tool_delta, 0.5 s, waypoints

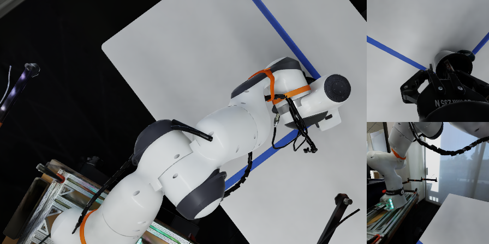R 376 1454 190, -1 100 0, 38 1 93, 33. Camera 1533, 1 100 10, 100 -1 0

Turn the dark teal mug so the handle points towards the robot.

R499501501499499500501
